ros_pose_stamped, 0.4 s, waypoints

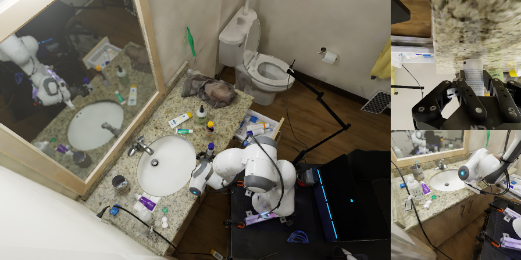R 272 334 37, 85 -22 -47, 26 96 2, 36. Camera -328 379 1484, 46 3 -89, 6 -100 -1
pose: {position: {x: 0.2725, y: 0.3336, z: 0.0372}, orientation: {x: 0.119, y: 0.850, z: -0.059, w: 0.509}}
gripper: {position: 0.0361}

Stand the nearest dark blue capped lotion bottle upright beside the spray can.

pose: {position: {x: 0.2738, y: 0.3326, z: 0.0330}, orientation: {x: 0.115, y: 0.853, z: -0.068, w: 0.504}}
gripper: {position: 0.0002}
